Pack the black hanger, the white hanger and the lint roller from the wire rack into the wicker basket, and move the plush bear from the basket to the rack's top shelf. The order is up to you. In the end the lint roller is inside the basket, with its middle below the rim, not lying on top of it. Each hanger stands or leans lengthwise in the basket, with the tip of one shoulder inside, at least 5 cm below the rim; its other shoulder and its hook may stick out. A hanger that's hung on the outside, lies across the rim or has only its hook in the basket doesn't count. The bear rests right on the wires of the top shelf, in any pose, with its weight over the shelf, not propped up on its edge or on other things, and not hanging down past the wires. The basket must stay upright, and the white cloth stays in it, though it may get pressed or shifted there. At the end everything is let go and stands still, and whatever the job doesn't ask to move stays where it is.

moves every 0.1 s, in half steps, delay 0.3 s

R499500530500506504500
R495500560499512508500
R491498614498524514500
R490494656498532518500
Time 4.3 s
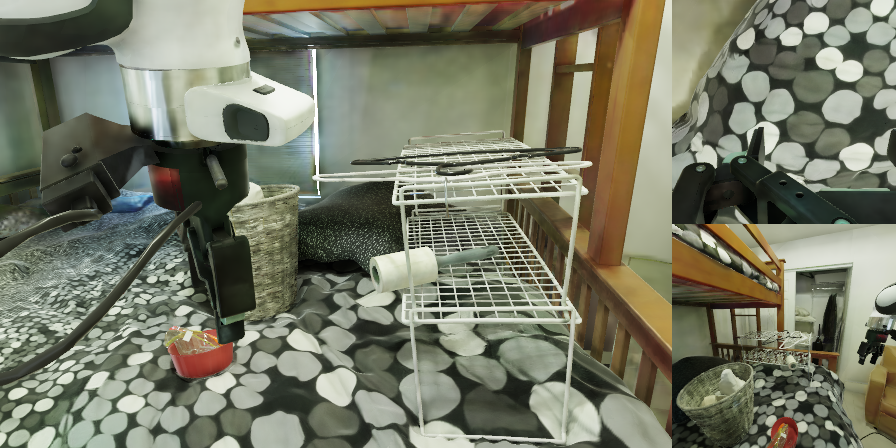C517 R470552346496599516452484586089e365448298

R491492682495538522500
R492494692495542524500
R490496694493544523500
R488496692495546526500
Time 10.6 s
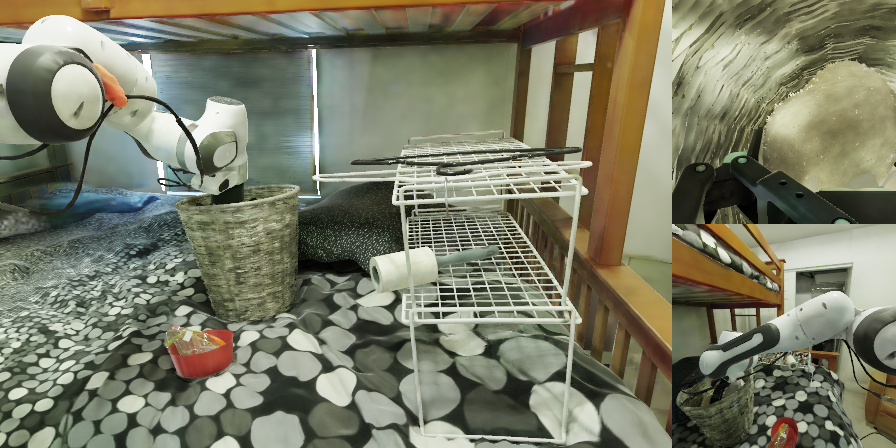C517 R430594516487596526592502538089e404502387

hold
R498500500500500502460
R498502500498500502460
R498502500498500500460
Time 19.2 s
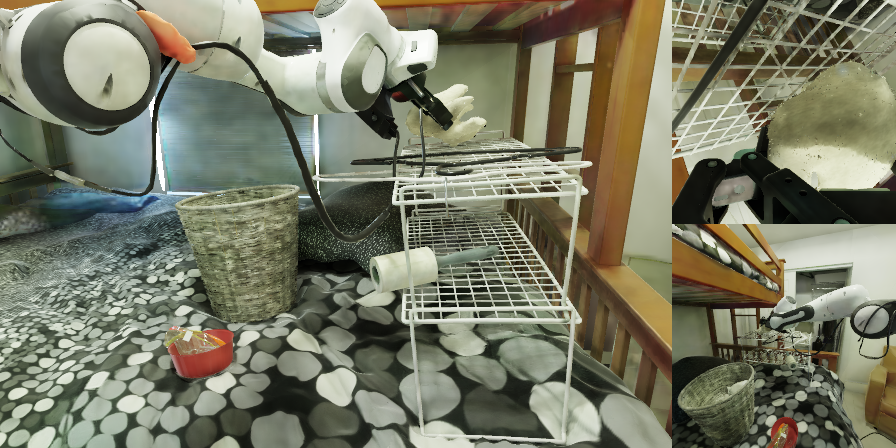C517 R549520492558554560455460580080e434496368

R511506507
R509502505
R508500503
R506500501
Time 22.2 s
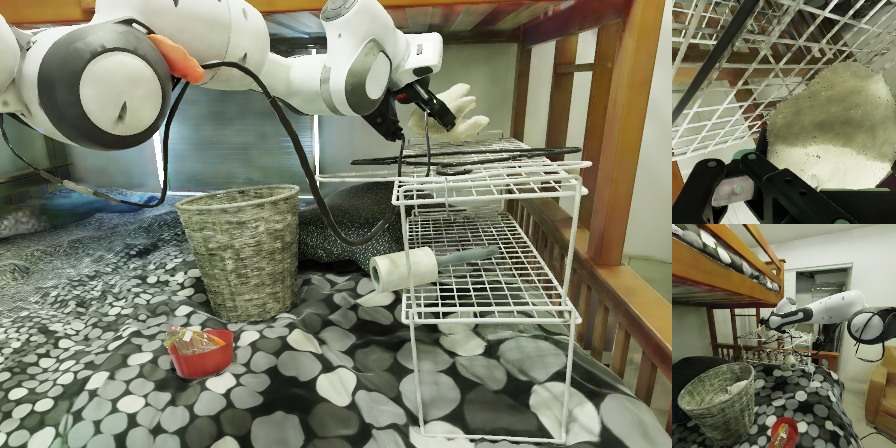C517 R550520493557554562453459578080e435500369

R491498491
R487494486
R473484473
R461472457497502506500
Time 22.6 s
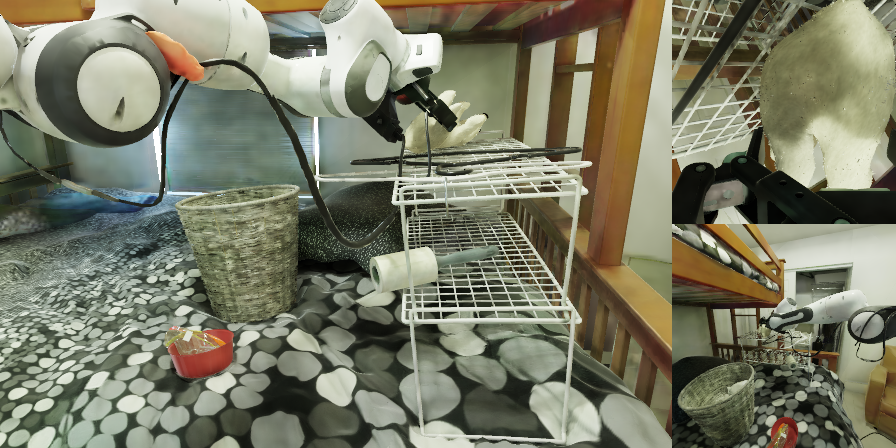C517 R550520493557553563453459578089e435500368

R450466446495506511500
R439462437494508517500
R438470443493516525500
R437486450492522535500
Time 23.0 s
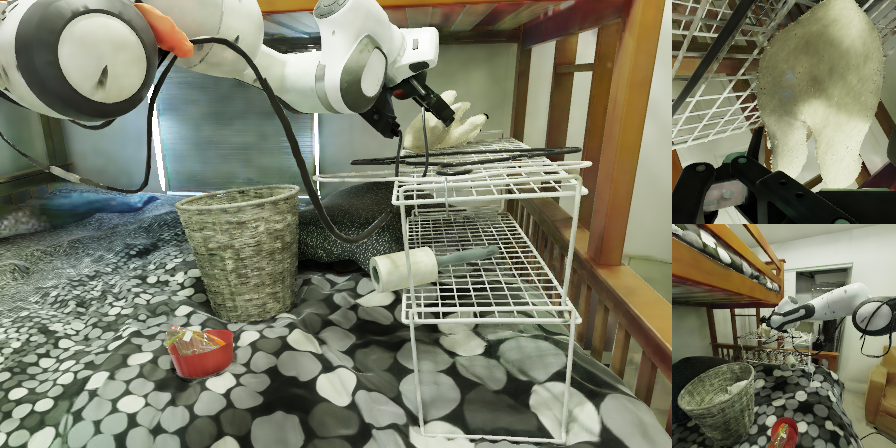C517 R548517491558552563453459578089e433492366

R431508452491530543460
R425522453492538549460
R412540446492548551460
R400552440494558552461
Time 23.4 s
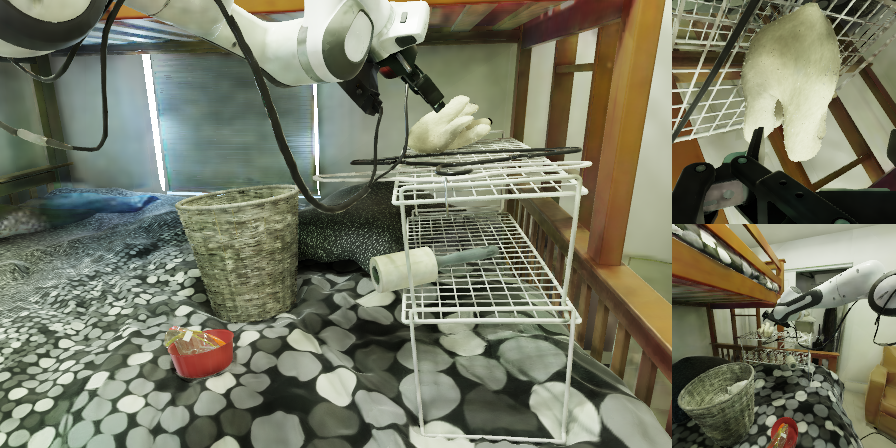C517 R542510483557559558462456582088e426479361

R400560442495562548471
R405562447493564541481
R419558454492558531491
R432552460492554521500
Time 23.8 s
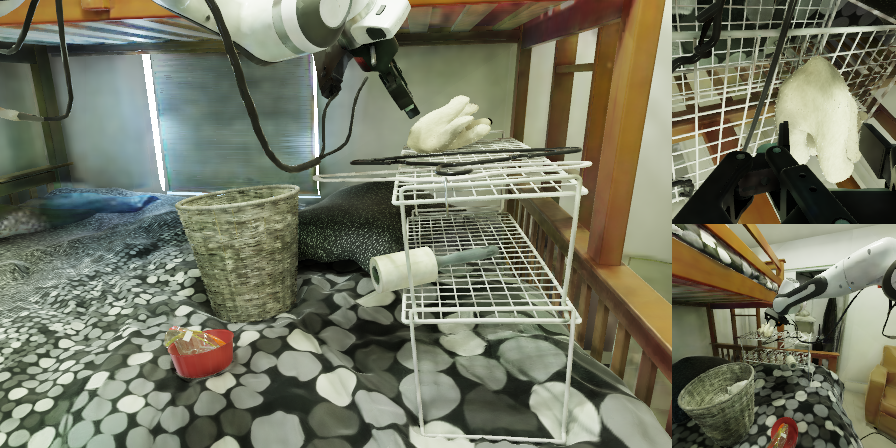C517 R531514476552573544493452588050e419471360

R445544470492544515500
R453536474493538509500
R462528482493530507500
R468522484494526503500
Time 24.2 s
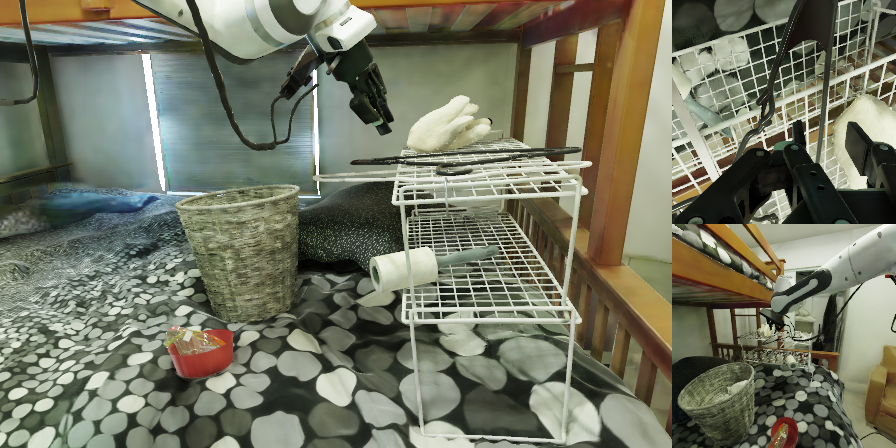C517 R520522470548583529525455586036e412467360

R471516489496522504500
R475512491496518502500
R480506496494514499500
R484502498494508497500
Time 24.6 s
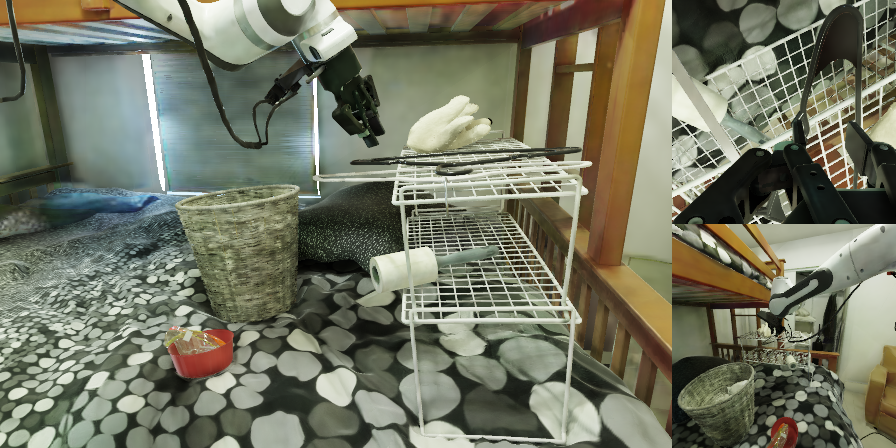C517 R515527466548585521539458582036e409466360

R488498503494506497500
R489498505494504497500
R489498505496504498500
R489498505496504498500
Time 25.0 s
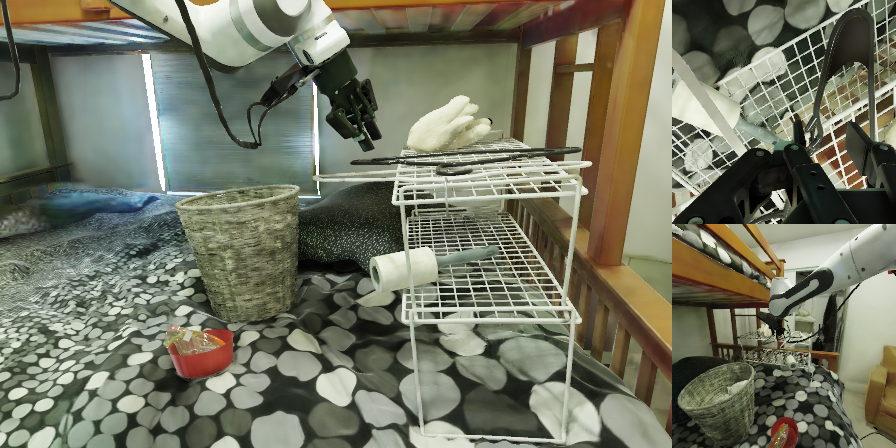C517 R514529465547586518544459580036e408465360

R491498507
R493498507
R497498506
R502496504
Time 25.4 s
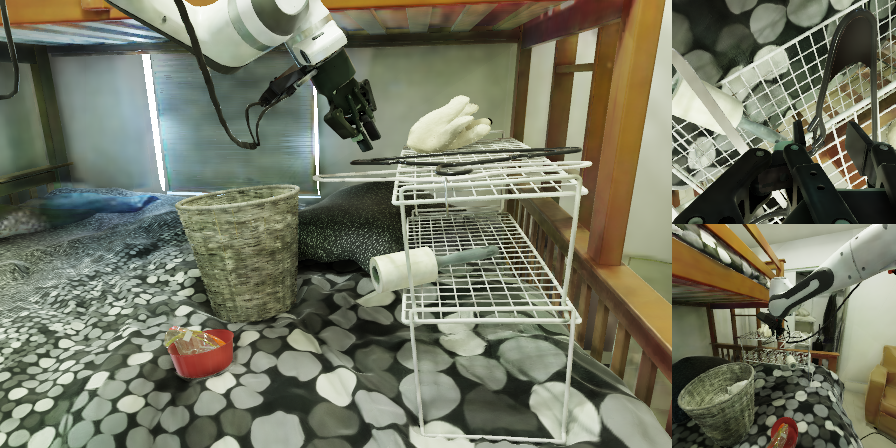C517 R513529465548586517545459580036e408465360

R504496504
R504496504
R504498504
R504500502
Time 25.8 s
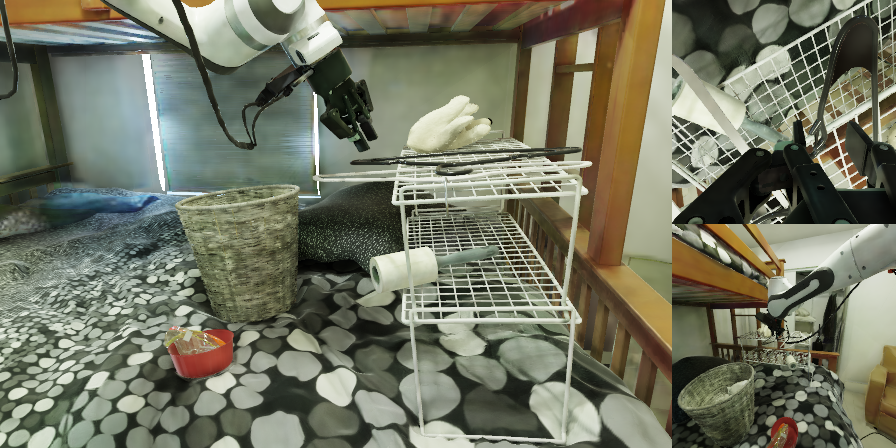C517 R512529465549586516545460580036e407465360

R506502503
R506504501
R506504501
R504504502
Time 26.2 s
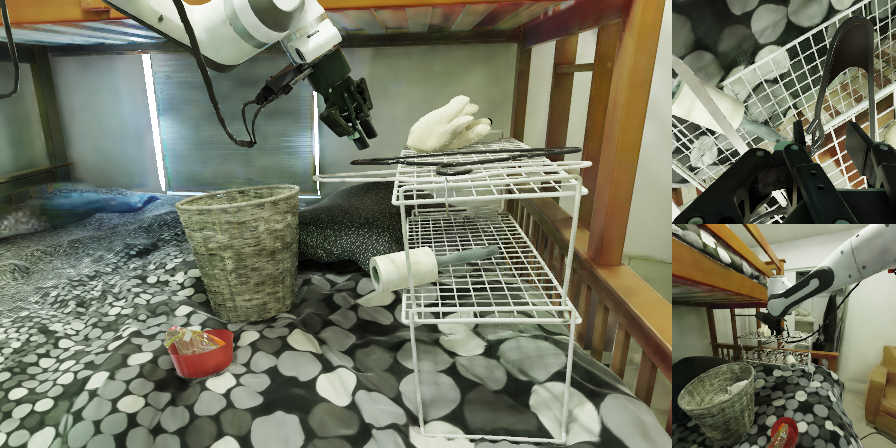C517 R512528465549586516545460579036e407465360

R502502504
R502502504
R502502504
R502502502
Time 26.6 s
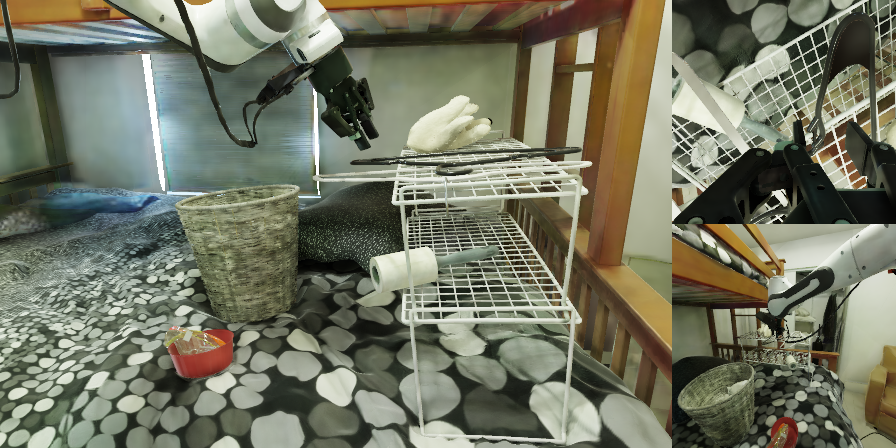C517 R512528465548586516546460579036e408465360

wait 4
R511520507
R522542515498498498500
R530558518
R536564522
R536556522
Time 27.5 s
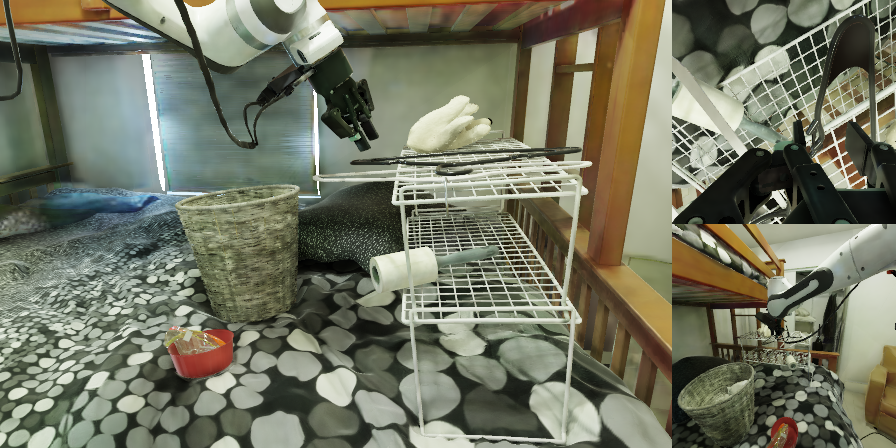C517 R512529465548586515546460580036e408466361

R532546520
R524530519
R518520518
R508510517
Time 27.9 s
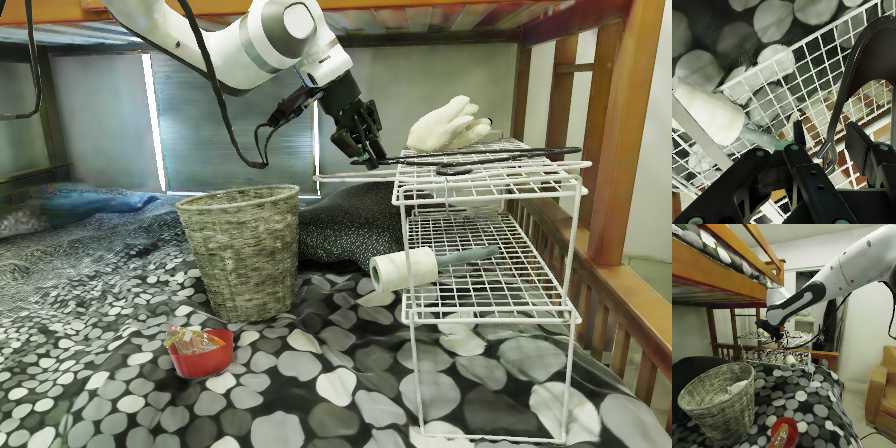C517 R517538467549586513546462580036e411471365

R504502515506496503500
R500500514506496503500
R499498512506496503500
R499500512504496502464
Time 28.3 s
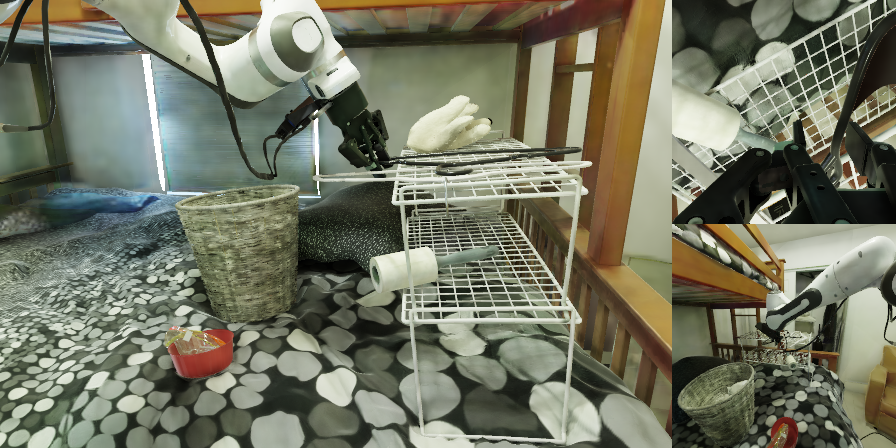C517 R520542467550586513545462580036e412473366

R499504510504496502464
R499504510504498502466
R501504506502498500477
R502502504502498500487
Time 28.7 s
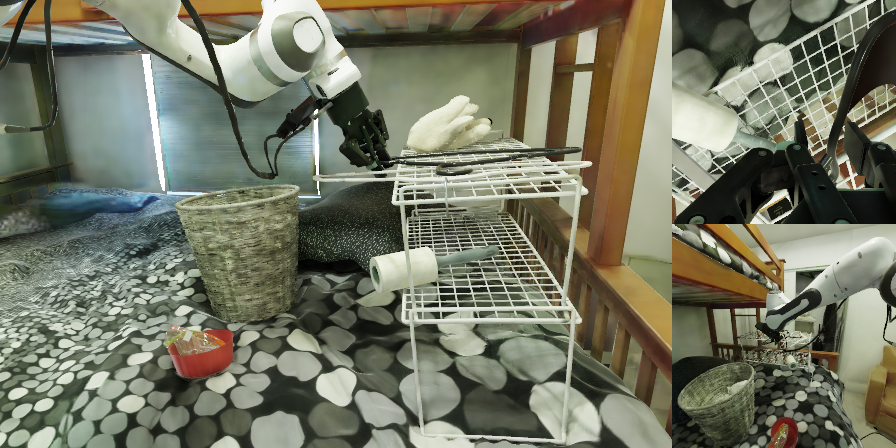C517 R520542468550586513545461580034e413474367

R500502504502498500493
R496484498502498500493
R493468493502498500493
R487456486
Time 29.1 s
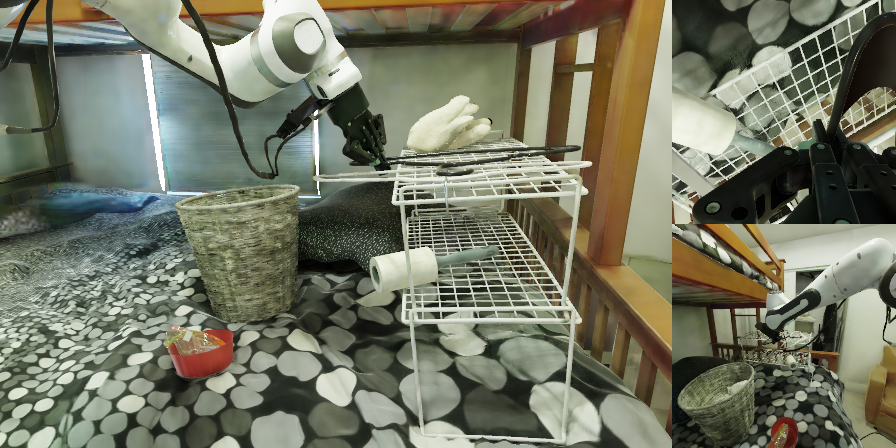C517 R520542469549586514545461580007e413474367

R480446480
R475446475
R471452471
R468464466
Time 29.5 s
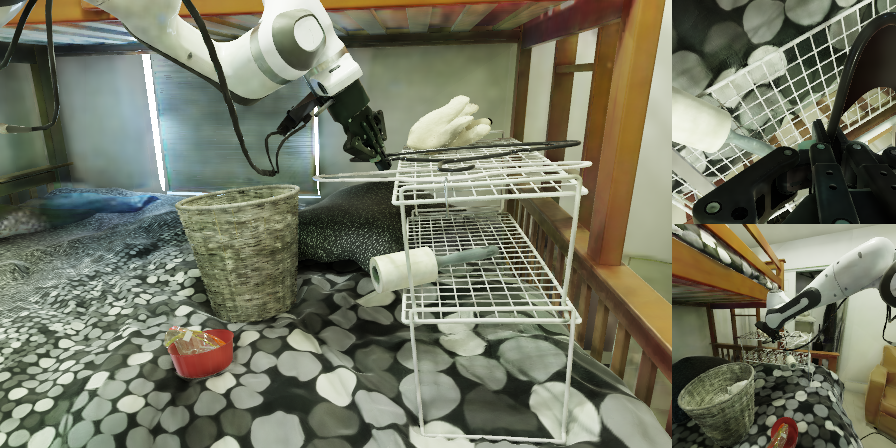C517 R520540469550585516544460580007e413474366

R464474466496502504493
R463486468493502505493
R467494470494502503493
R471498471494502503493
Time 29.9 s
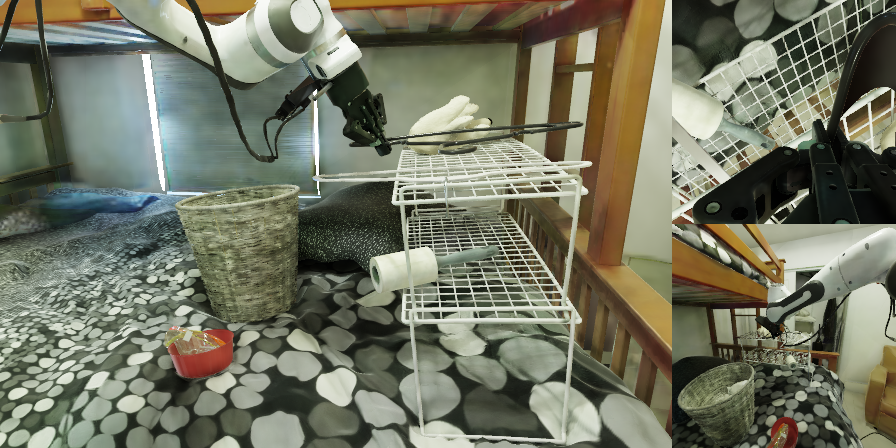C517 R520533469550585518543457579007e412471365

R475498471494502503493
R477498471494502503493
R477496471496502504493
R481496474
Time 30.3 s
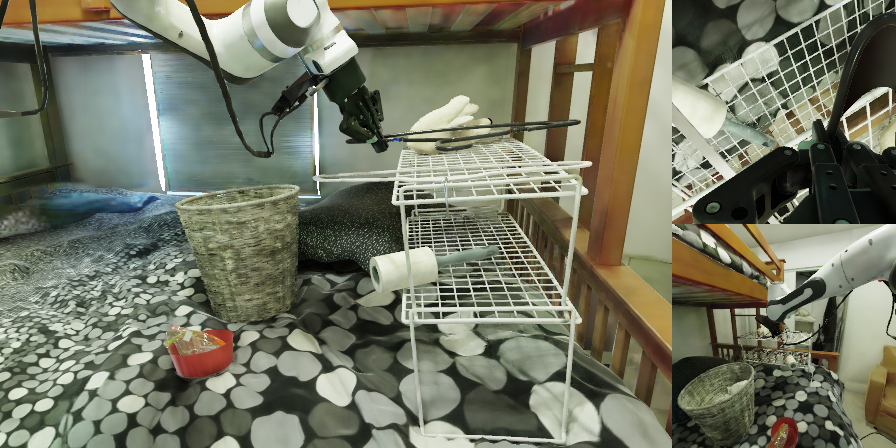C517 R518532468550585518544458580007e411470364

R486500478
R494504483
R499506492
R504506498
